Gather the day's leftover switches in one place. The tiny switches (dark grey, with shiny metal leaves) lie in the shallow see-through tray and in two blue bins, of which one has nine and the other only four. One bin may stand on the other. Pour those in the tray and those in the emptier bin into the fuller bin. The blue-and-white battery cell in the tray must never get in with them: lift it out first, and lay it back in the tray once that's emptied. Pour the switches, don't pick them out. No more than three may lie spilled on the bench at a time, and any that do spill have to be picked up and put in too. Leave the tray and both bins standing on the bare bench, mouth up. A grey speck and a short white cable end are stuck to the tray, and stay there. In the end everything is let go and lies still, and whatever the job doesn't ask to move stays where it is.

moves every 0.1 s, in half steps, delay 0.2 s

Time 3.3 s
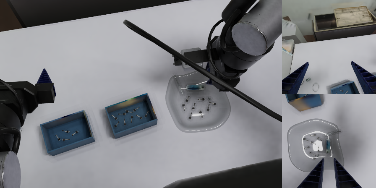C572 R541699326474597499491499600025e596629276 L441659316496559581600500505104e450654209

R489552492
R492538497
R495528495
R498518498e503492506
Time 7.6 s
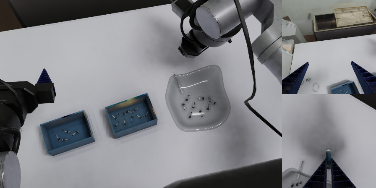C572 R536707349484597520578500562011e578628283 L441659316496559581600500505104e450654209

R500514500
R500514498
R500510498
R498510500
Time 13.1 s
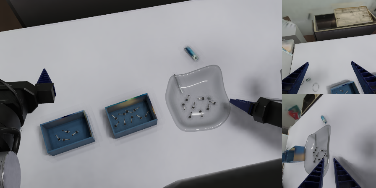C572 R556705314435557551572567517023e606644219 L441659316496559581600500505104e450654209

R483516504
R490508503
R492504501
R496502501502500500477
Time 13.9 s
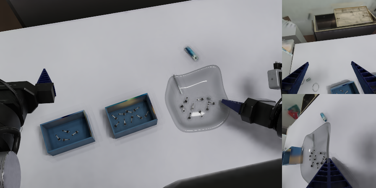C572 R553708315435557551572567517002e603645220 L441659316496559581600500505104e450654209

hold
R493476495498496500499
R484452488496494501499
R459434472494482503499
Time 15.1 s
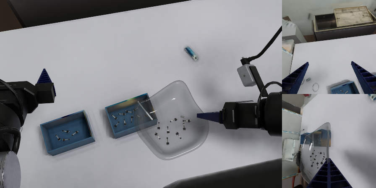C572 R530690298421559518561574528002e608643229 L441659316496559581600500505104e450654209

R445496462489476505499
R448498465489478505499
R468498480494488503499
R474500482496490501499
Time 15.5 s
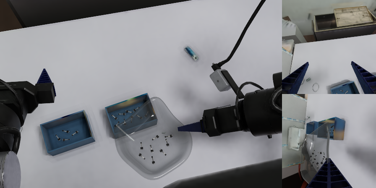C572 R520689291418558500555578532002e604645235 L441659316496559581600500505104e450654209

R472502480494488501499
R472500480494490501499
R480500485496492501499
R484502488498492502499
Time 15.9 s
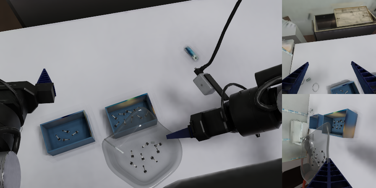C572 R514689287418557493552579532002e601646239 L441659316496559581600500505104e450654209

R487500492498494502499
R489500490496496501499
R489500492498496502499
R489500492498494500499
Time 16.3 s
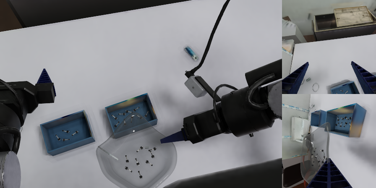C572 R512690285418556488550580533002e600647241 L441659316496559581600500505104e450654209

R489498492
R491498495498498502499
R495500495
hold
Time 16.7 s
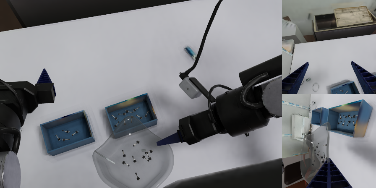C572 R510690284418555485549581533002e598647242 L441659316496559581600500505104e450654209

hold
hold
hold
hold
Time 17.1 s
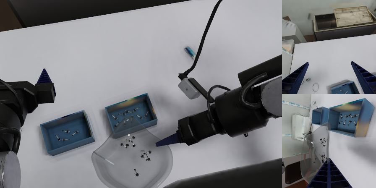C572 R509690284418555485548581533002e598647242 L441659316496559581600500505104e450654209

hold
hold
hold
hold
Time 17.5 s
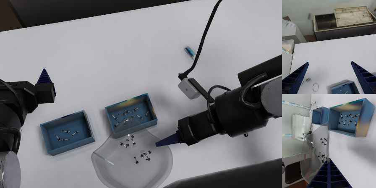C572 R509690284418555485548581533002e598647242 L441659316496559581600500505104e450654209

hold
hold
hold
R494498497488508500499
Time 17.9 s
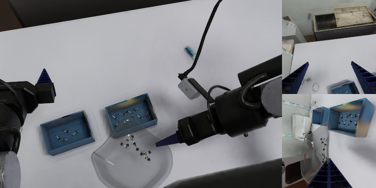C572 R509690284418555485548581533002e598647242 L441659316496559581600500505104e450654209

R487496494476516501499
R484494496471520502499
R486494498471522504499
R488492500471522504499
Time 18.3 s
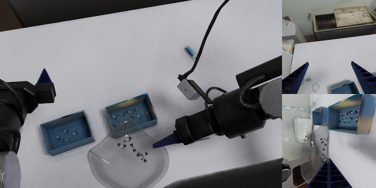C572 R506689282416551485550586513002e596648241 L441659316496559581600500505104e450654209

R488490502471522504499
R487488506473522506499
R487488504473522508499
R489488507473522508499
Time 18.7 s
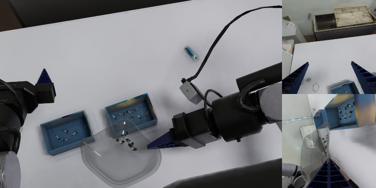C572 R504687282412546487547588490002e594649238 L441659316496559581600500505104e450654209

R489488507473520508499
R491488509472522510499
R491488509472522510499
R493490509474522513499e505500480
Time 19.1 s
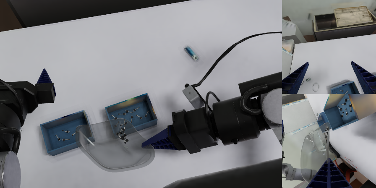C572 R501684283407536493536585462002e592650233 L441659316496559581600500505104e450654209

R492488511476522515499e507498481
R497496506474520513499
R495494507474520515499
R496492512476522515499
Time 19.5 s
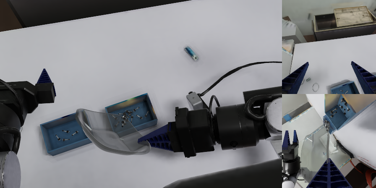C572 R499681284404527500522580444002e591651229 L441659316496559581600500505104e450654209

R498492512476522515499e501498476
R501498508485512508499e510496489
R502506498
hold
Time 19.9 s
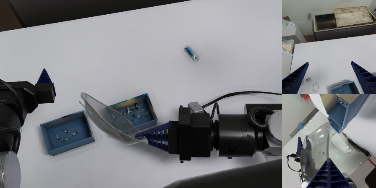C572 R498680286402518510506571430002e590651225 L441659316496559581600500505104e450654209

hold
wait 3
R519502511511500491499
R537502521522500485499
R551506529527500481499
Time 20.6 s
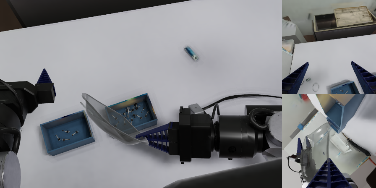C572 R499680286403520510509573432002e592650225 L441659316496559581600500505104e450654209

R552510529527500479499
R554516530529500478499
R554520530529500478499
R554524530527500479499
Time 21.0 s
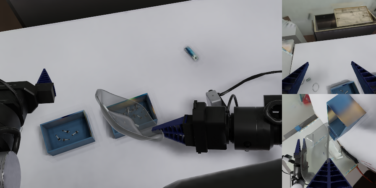C572 R510682292406532514521583449002e598648226 L441659316496559581600500505104e450654209

R554524532529500480499
R554526532529500478499
R554526530527500478499
R554524530527500479499
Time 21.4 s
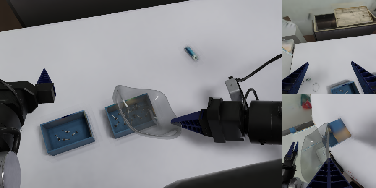C572 R522689299413544523537588470002e603646226 L441659316496559581600500505104e450654209

R554526530527500479499
R554526530527500478499
R554526530529500478499
R556524530529500480499
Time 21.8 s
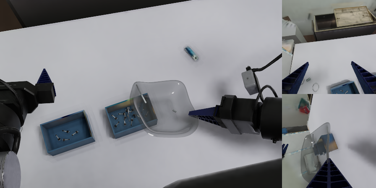C572 R533694305421552532551585489002e606644224 L441659316496559581600500505104e450654209

R557526528527500479499
R557528528527500478499
R551524525523500481499
R534516517514502488499
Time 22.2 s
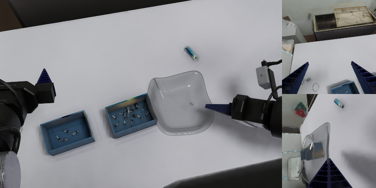C572 R543699310428556541563578505002e608643222 L441659316496559581600500505104e450654209

R528514514512502489499
R526516514514500490499
R526516514511500491499
R521512511509500493499
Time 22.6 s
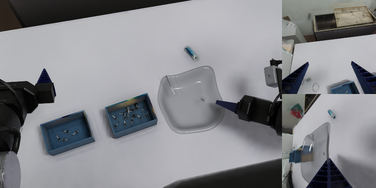C572 R550703313433557548570570514002e608642221 L441659316496559581600500505104e450654209

R513506508506502497499
R508508503
R506512503
R506512503
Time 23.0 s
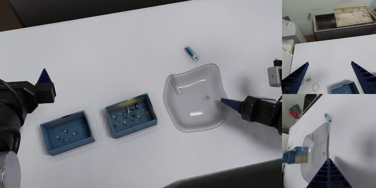C572 R552705314434557550571568517002e608643220 L441659316496559581600500505104e450654209

R503512505502500498499
R503512505
R502510502
R500506502500502500521
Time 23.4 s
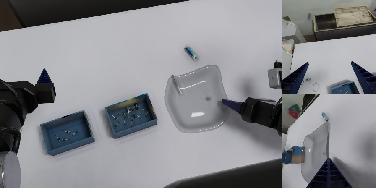C572 R553707314435557550572567517002e607643220 L441659316496559581600500505104e450654209

R500502502500502500521
R500500502502500500514
hold
hold
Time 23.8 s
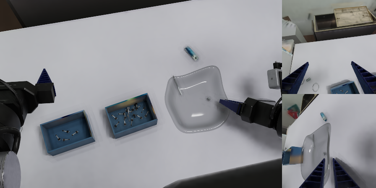C572 R553708315435557551572567518021e607643221 L441659316496559581600500505104e450654209

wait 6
R523474497500498498500
R544450492501498496500
R531454506504492486500
R503470519505486480500
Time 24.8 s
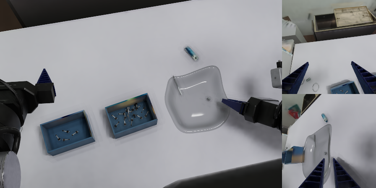C572 R558702314436558550574565519021e610641222 L441659316496559581600500505104e450654209

R479476533507482477500
R469486538508480473500
R464488540510478473500
R467490538510480473500
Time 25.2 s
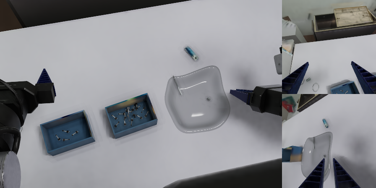C572 R556699320442566546581551528021e613639228 L441659316496559581600500505104e450654209

R467496538508480473500
R464498540508480473500
R468502540508480473500
R469502538508480473500
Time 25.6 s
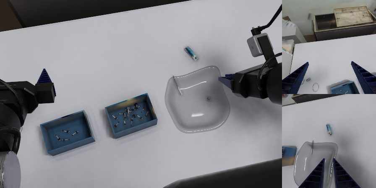C572 R550698329450575543585532543021e611639241 L441659316496559581600500505104e450654209

R483502522504488484500
R483502518504490486500
R485506522503488480500
R476498525504488484500
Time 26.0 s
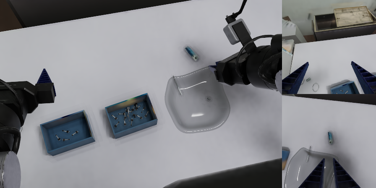C572 R546699336458581542583515554021e607639253 L441659316496559581600500505104e450654209

R488502513503494490500e481504518
R493504507501494492500e482504512
R492502511501494492500
R492500515503496490500
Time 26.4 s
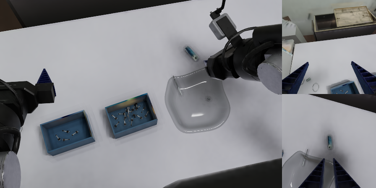C572 R543699339462583541581508559021e603639258 L441659316496559581600500505104e450654209

R491504507501494492500
R491502507501494494500
R493502509501496492500
R493502507501496492500
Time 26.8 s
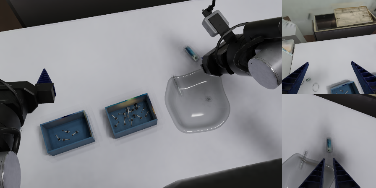C572 R542699342465584542579503561021e601638261 L441659316496559581600500505104e450654209

R494502503501496494500
hold
hold
hold
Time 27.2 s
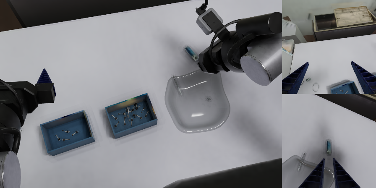C572 R540699343467585542578500563021e599638263 L441659316496559581600500505104e450654209

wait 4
R492522511
R485544522
R481548522
R483544520
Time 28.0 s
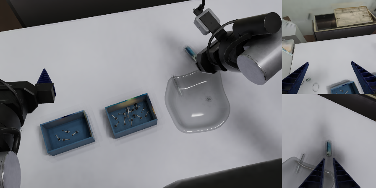C572 R538705345467585541578499563021e596639264 L441659316496559581600500505104e450654209

R488532516
R492522511
R497512508
R497508504
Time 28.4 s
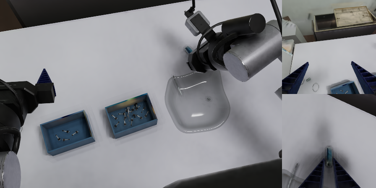C572 R536710348467585541578499563021e592639266 L441659316496559581600500505104e450654209

R498502502500500502478
R498500502500500502478
R500500502500500500490
R500498502500502500490
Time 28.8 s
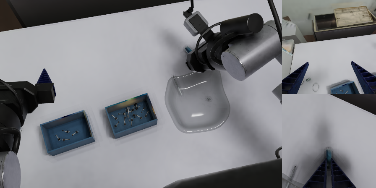C572 R536711348467585541578500563011e591639267 L441659316496559581600500505104e450654209

R500498500500502500490
R499468494
R500436488
R500442468
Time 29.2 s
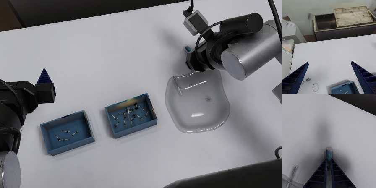C572 R536707347467585540578500563011e592639265 L441659316496559581600500505104e450654209

R499464445
R501480432
R499486431
R500496427
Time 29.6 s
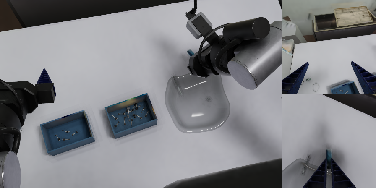C572 R536700338467585541578500562011e597640261 L441659316496559581600500505104e450654209

R500500429
R501500452e507512461
R499502462e505512464
R501504464
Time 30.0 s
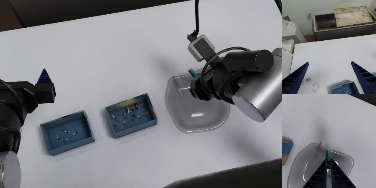C572 R536700324467585541578500563011e601643251 L441659316496559581600500505104e450654209

R501504466
R498504469
R499502476
R501504480
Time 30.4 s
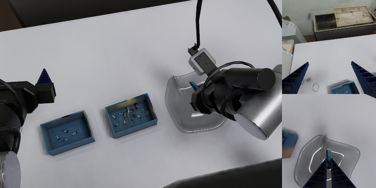C572 R536700319467585541578500563011e602644247 L441659316496559581600500505104e450654209

R500502484
R500502486
R500502488
R500502486
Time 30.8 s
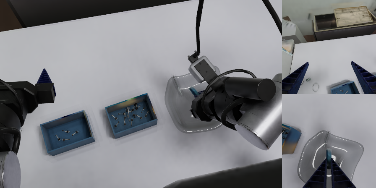C572 R536701315467585541578500563011e603644244 L441659316496559581600500505104e450654209

R500502488
R501502492
hold
hold
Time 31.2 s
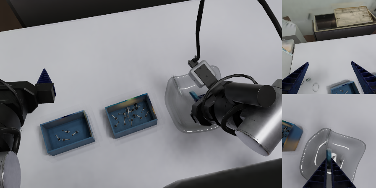C572 R536701313467585541578500563011e603644242 L441659316496559581600500505104e450654209

hold
R500518500
R500538500
R501542496
R501534496
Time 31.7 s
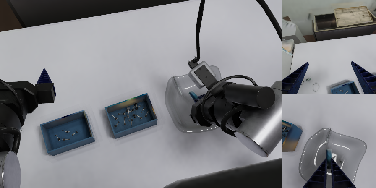C572 R536705313467585541578500563011e603645241 L441659316496559581600500505104e450654209

R500524498
R502518498
R500510500
R500506500
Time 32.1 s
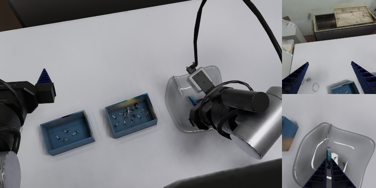C572 R536710313467585541578500563011e602645240 L441659316496559581600500505104e450654209

R500504500500498500516
R500502500500498500516
R500500500500500500512
hold
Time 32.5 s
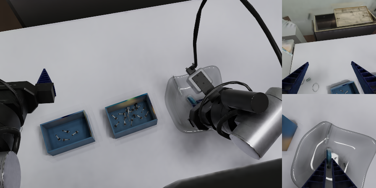C572 R536710313467585541578500563024e602646240 L441659316496559581600500505104e450654209

hold
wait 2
R504472501
R508446501
R517428508
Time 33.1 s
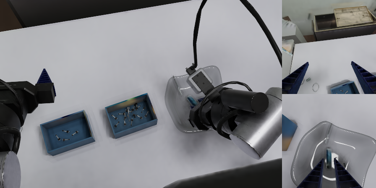C572 R536707312467585540578500563026e604644241 L441659316496559581600500505104e450654209

R525426509
R537422511
R545420512
R548420515
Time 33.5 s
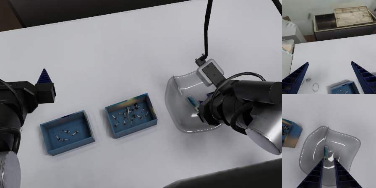C572 R541694313467585540578501563026e608641243 L441659316496559581600500505104e450654209

R551422513e531474508
R531452510e516488502
R509484507
R500500500
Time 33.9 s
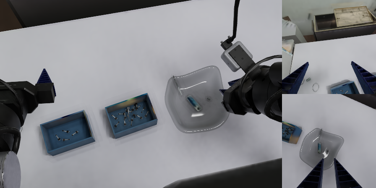C572 R550680315467585541578500563026e614637245 L441659316496559581600500505104e450654209

hold
hold
L517524490497496495480
L533546482495494491480
L539548481495496491489e501500462
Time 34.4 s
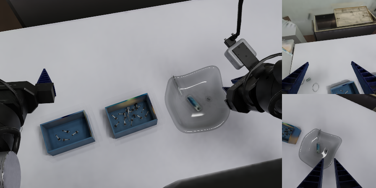C572 R550680315467585541578500563026e614636245 L442662315495560580600498507090e451654207

L535550481493494493478e489498462
L539556477493494495479
L539548481493494495489
L539548479493492495483e503498478
